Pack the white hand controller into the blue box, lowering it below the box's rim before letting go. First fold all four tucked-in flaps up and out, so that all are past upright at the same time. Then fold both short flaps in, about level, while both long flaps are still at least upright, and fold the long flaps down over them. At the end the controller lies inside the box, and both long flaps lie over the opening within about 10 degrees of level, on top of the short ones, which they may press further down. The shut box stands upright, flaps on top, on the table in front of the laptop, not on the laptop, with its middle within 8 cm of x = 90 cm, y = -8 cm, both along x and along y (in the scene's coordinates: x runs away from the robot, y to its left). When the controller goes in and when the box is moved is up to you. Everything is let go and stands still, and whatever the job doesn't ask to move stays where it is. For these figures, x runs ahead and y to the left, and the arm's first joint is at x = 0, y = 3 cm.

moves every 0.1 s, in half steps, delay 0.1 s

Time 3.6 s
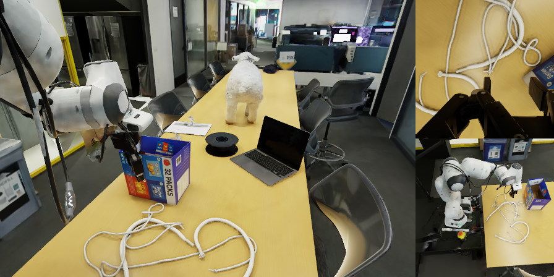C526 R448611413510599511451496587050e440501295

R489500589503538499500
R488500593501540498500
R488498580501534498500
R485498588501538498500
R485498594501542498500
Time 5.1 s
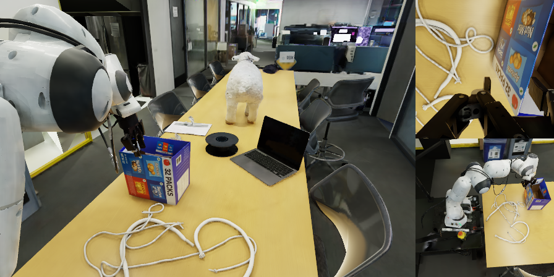C526 R439612453516598510513488598050e444520330

R502494545500520494500
R500492542500518494500
R500494538499516496500
R503494535499516496500
R504494531499514496500
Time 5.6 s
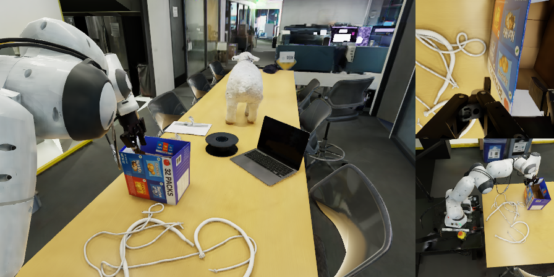C526 R438612459518598509521487597050e442525335

R504494531499514496500
R504494527499512496500
R506494521499510496500
R506494515499508496500
R507492511499506496500
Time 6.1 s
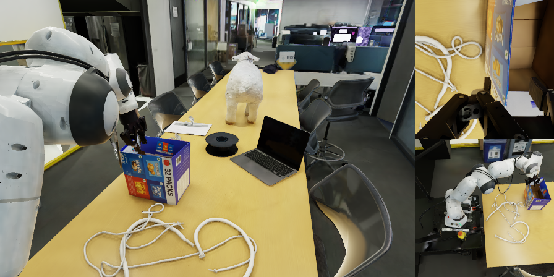C526 R437613462518598509526486596050e441529338

R508492507499504496500
R506490506499504496500
R504492506
R503496505
hold
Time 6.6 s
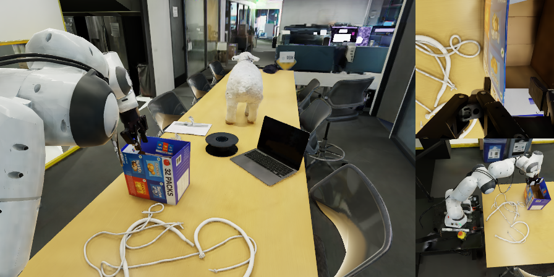C526 R438612463520598509527486595050e441530339

hold
hold
hold
hold
hold
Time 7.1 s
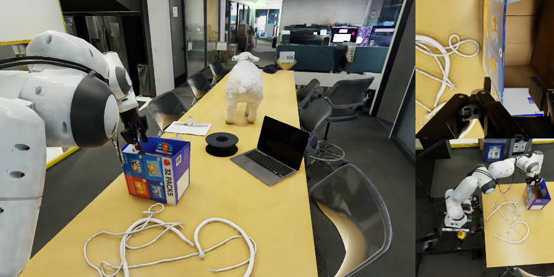C526 R438612463520598508528486595050e441531340

hold
R503520503496498501500
R508542509491498501500
R507560511488498504500
R506570515486496504500
R503554516490494505500
R499546515492494506500
R496538511492494506500
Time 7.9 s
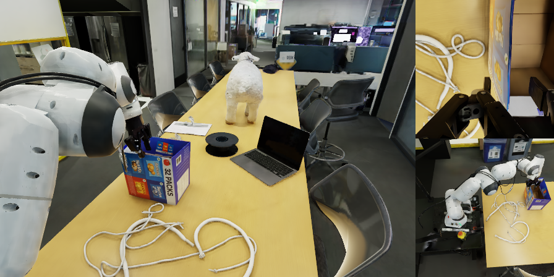C526 R440622464520598502529492595050e441537344

R494532506492494506500
R492522506494494504500
R492522506494496506500
R492518504494496506500
R494518504494496506500
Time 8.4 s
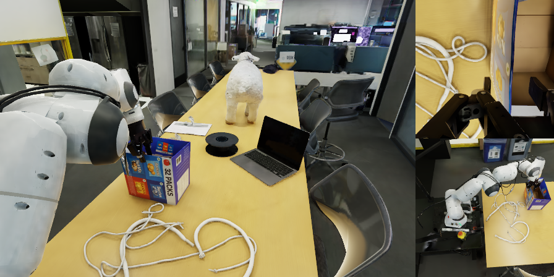C526 R440627464520598498529496596050e441543348

R494520504496494507500
R492522504496494507500
R493522502496494507500
R491516501496496507500
R491510501496496507500
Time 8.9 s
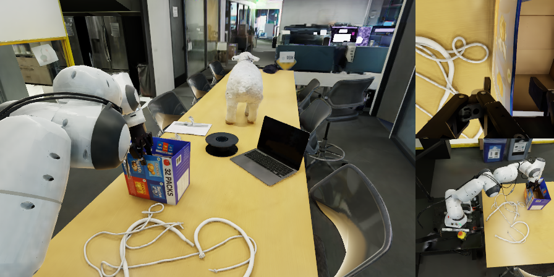C526 R440631464520598496528498596050e440546349

R490504503497496508500
R490500503497496508500
R491500501497496508500
R491500501497494508500
R493500502498496506500
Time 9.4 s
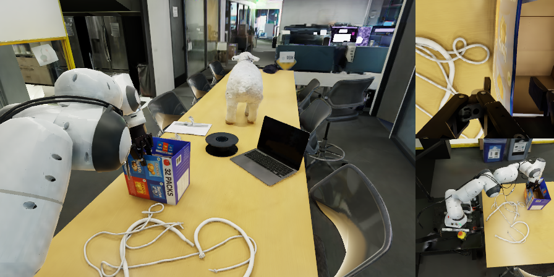C526 R440631464518598495528500596050e440547350

R496502501
hold
hold
hold
hold
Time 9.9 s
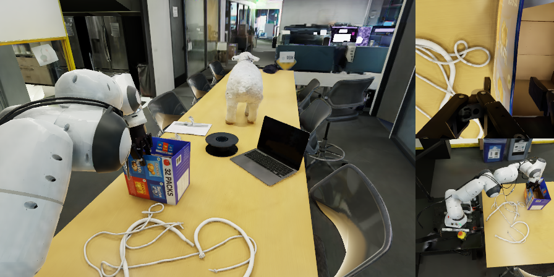C526 R439632465517598495527501596050e440548350

hold
hold
R500498500500500500460
R500498500500500500460
R500498500500500500460
R500500500500500500463
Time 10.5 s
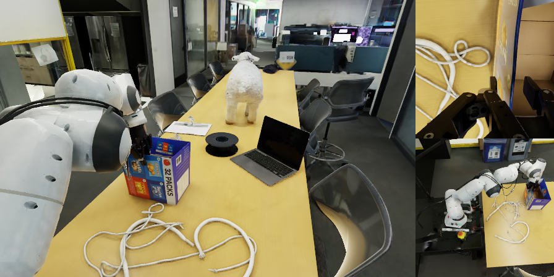C526 R439632465517598495527500596032e440548350

R501500498500500500473
R501500498500500500483
R501500498500500500490
R501500498500500500490
R501500498500500500490
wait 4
R499478496
R498454493
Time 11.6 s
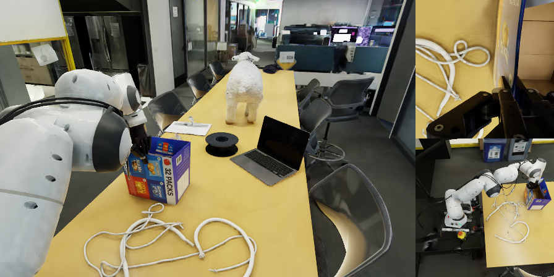C526 R439631465517598495527500596010e440547350

R498430489
R496412486
R525424489502484501490
R553442493502470501490
R580466493502458501490
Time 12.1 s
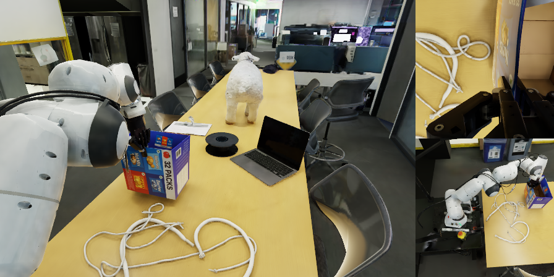C526 R440622464517599496523500597010e441544348

R602484492502452501490
R580492493504462501490
R578494495504460499490
R573490495504456499490
R552488496504462499490
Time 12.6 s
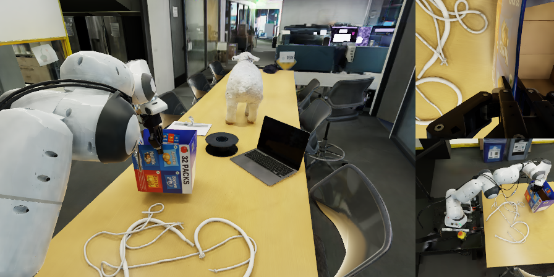C526 R458620464516599499496501600010e448539345

R561486495504460499490
R571486497506456500490
R556486498506462500490
R566488497506460500490
R571490497506454500490
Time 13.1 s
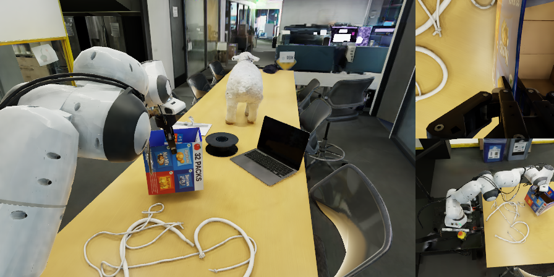C526 R470620464515599503475501597010e453537343

R553490499507462498490
R562494498507460498490
R568498500506456500490
R552496501506462500490
R563498502506460500490
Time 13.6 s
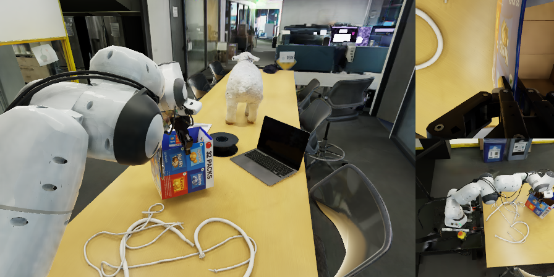C526 R483620463513599507453500588010e459536340

R568500504506456500490
R551500507506462500490
R558504509508460503490
R564508511508456503490
R550508515508462503490
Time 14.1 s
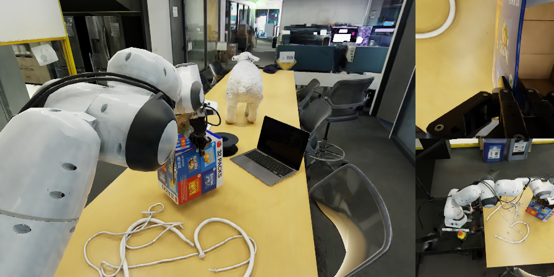C526 R496621462512599510433500574010e465536339

R557508517508462503490
R556506521509462503490
R553502524509462505490
R537510527509474505490
R520518528509486503490
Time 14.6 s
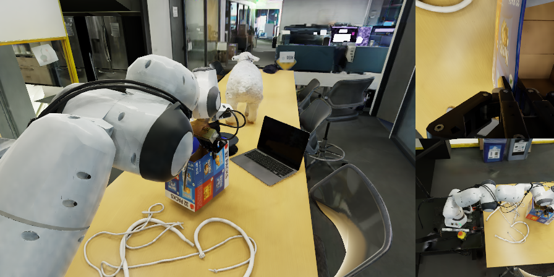C526 R508624460508599512418500557010e471538338

R503524528509492503490
R494524530509496503490
R493518527508496503490
R496514524508498501490
R499510523507498498490
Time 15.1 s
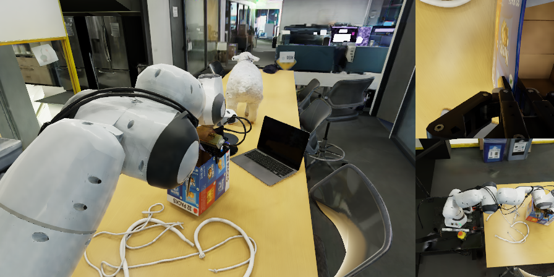C526 R510629461506599513416498554010e473542338

R499506523507498498490
R499508523507498498490
R501508522506498496490
R501508522506498496490
R501506522506498496490
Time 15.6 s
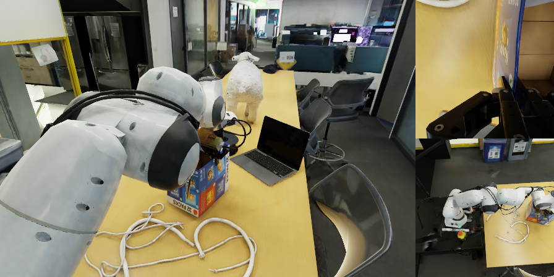C526 R509631461506599513416498554010e473542339

R501504522506498496490
R504502520506498496490
R504502520506498496490
R504500518506498496490
R506500515503500497540
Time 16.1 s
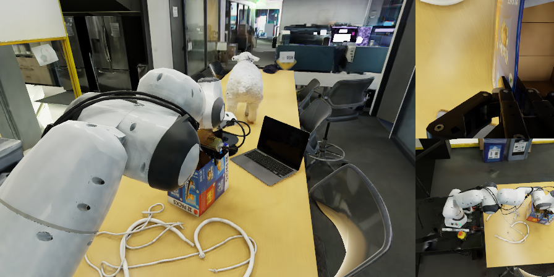C526 R509632462506599514415498553010e473543339

R506500508503500497540
R503500505501500498540
R500498500500502500529
R498498499499502502520
R497496497499502502511
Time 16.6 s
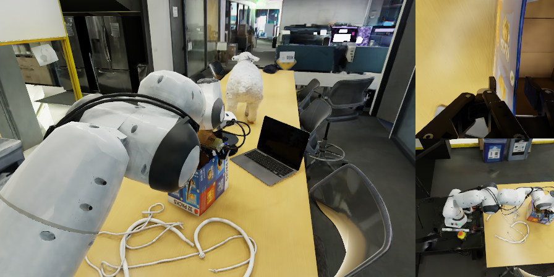C526 R510632464508598516415498553049e473544340

R497498497
R497500495
R497500495
R497500495
R497500495
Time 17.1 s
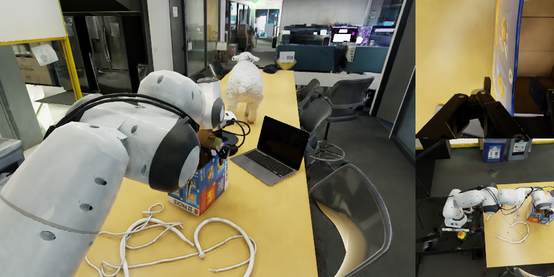C526 R510632465508598516415498553050e473544340

R500500494
R500500494
R500500494
R499500496
hold
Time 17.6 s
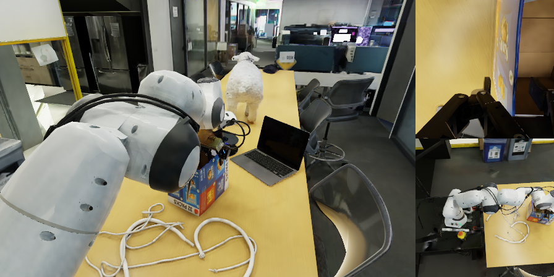C526 R510632464508598516415498553050e473543339

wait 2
R496468494
R493438489
R484406473500500500510
R477386461500500500510
R455384432498498499508
R439392405
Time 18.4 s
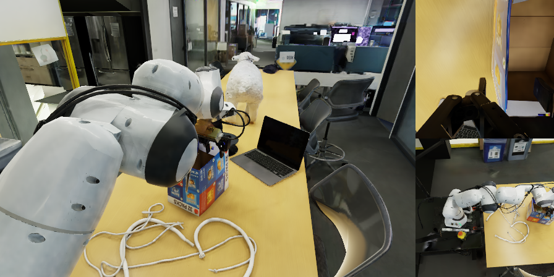C526 R508620463508598516415498553060e472538337

R425430392490496503500
R418464386488494504500
R418490388486494504500
R438504409489496502500
R441506412489494502500
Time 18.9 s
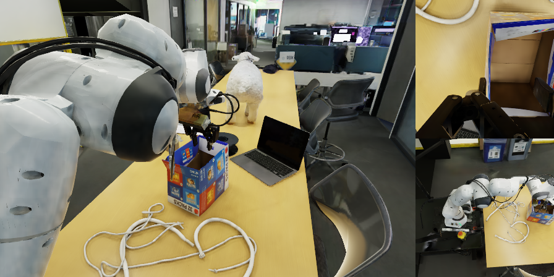C526 R496608451506599512413499550060e467523327

R438502414490494503500
R431500411490494505500
R445496424492494504500
R445494420490494503500
R442494417490492503500
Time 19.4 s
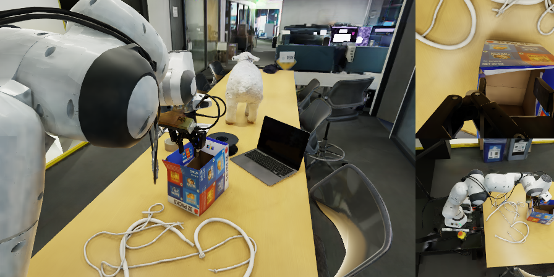C526 R484609440504600506412501547060e462516320

R433496412490492505500
R447496425492492504500
R446494423492492504500
R445494420492490504500
R437496413490490505500
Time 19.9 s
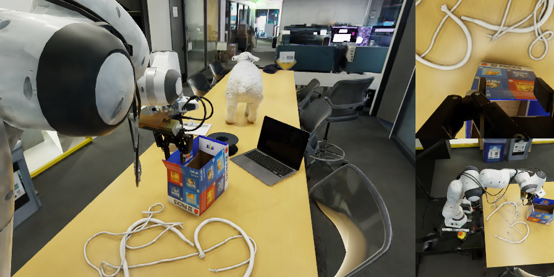C526 R473609430502600500410502544060e457511314

R449496426492492504500
R447494425492490504500
R443494424492490504500
R435496417490490505500
R450496430492492504500
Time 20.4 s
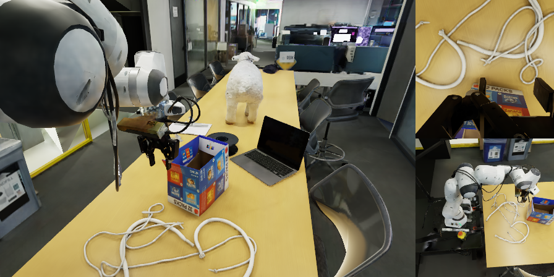C526 R461609418500600493408503539060e451507308

R446494429492492504500
R443494426492490504500
R436494419492490504500
R449494432495492503500
R447494431495492503500
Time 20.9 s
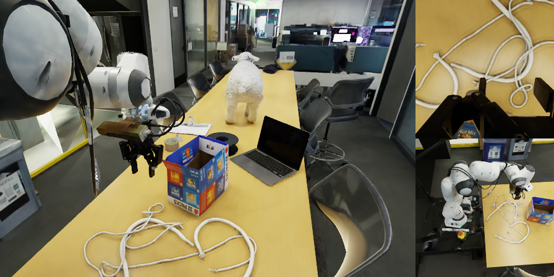C526 R451609409499599487406504535060e447504303

R445494426494490504500
R438496422492490506500
R450496435494492504500
R448494434494492504500
R445494431494492504500
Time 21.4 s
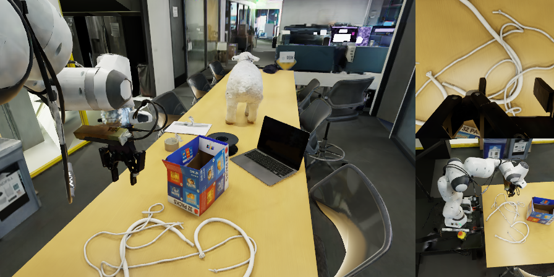C526 R440609398498598481405504530060e441502298

R437496424492490506500
R452496437494492504500
R450496435494492504500
R447496431494492504500
R439498424494492506500
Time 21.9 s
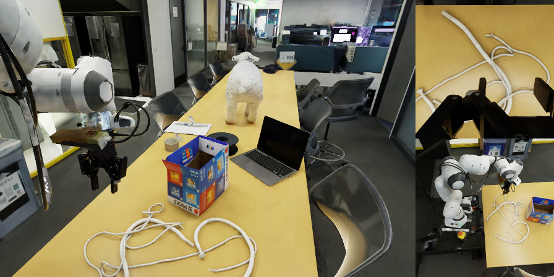C526 R429609388498597475403504525060e437501293

R453498438496494505500
R454502436496494505500
R454508431496494505500
R445512424494492506500
R443520418494492506500
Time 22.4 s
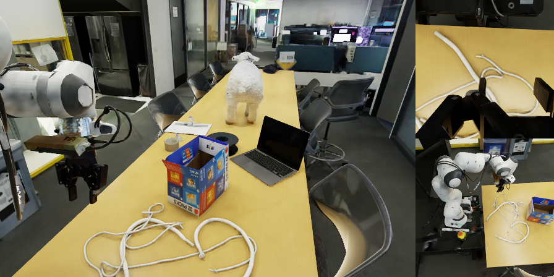C526 R418610378497595469402504521060e433500288

R444526416494492504500
R448530417496492505500
R454538417496494505500
R457544420498496506500
R461550423498496506500
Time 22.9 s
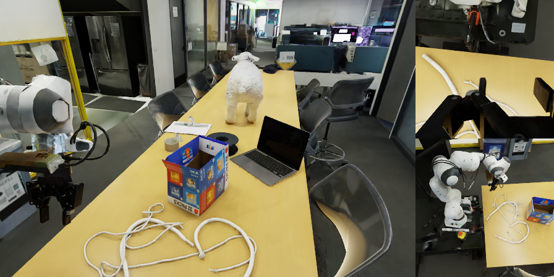C526 R407615363497592462401503516060e430500283

R473540449503498505500
R474544451505498504500
R472548451505498504500
R467556442504498506500
R476546454505498504500
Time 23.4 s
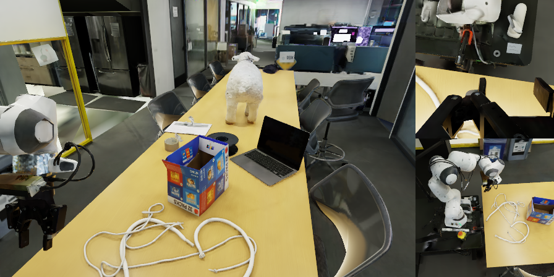C526 R400623351497590457401503512060e428500280

R474548451505498504500
R472550451505500504500
R467554447505500504500
R475548456505500504500
R477544461505502504500
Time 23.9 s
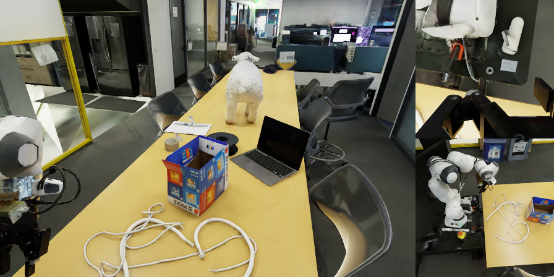C526 R394631340498589454400502509060e427500279

R481540468505502504500
R481538475505504504500
R482534477505504504500
R483532482505504504500
R486528487505504504500
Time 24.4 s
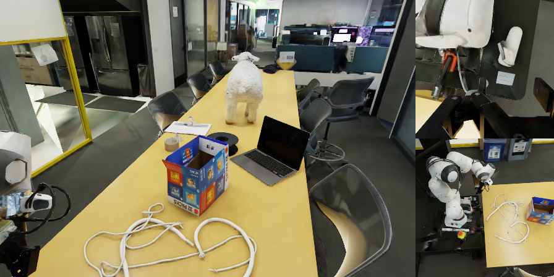C526 R391636333498588453400501507060e426500279

R487526489506504502500
R488524492506506502500
R488524492506506502500
R488524492506506502500
R491520495506506502500
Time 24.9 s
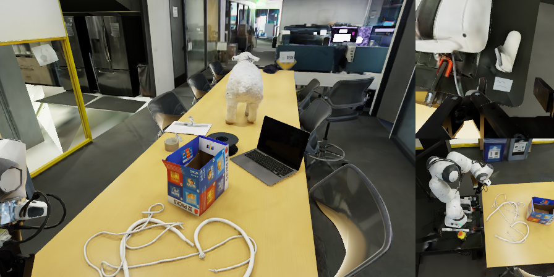C526 R389639331498588453400501505060e426500280

R494516498506506502500
R495514503506508502500
R496512505506508502500
R496512505506508502500
R496512505506508502500
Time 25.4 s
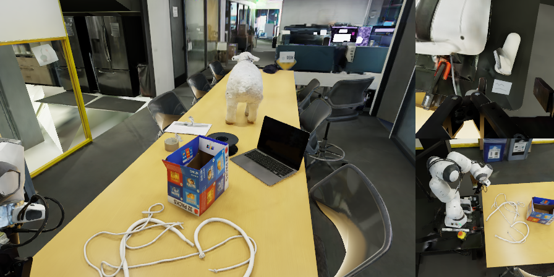C526 R388640330498588452400501505060e426500280

R499510504506506502500
R499506502
hold
hold
R503496503
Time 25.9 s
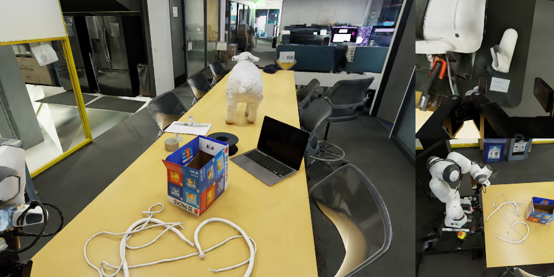C526 R387641330496589455400500508060e426500280

R504496501
R504496501
R502498501
hold
hold
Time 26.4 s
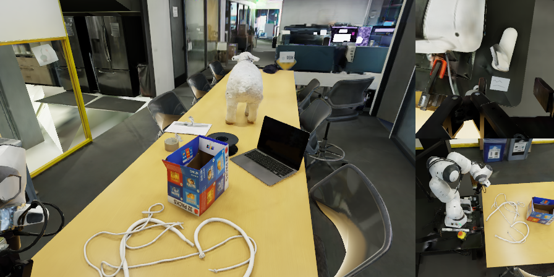C526 R387641330496589455400499509060e426500280

hold
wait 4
R498526489
R495554477
R493556477
R489574469497502501500
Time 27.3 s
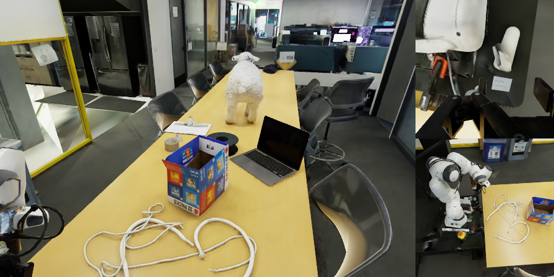C526 R388644329496590456400500508060e426500281

R484582467
R484570473
R482572471496504501500
R484568473
R484556480
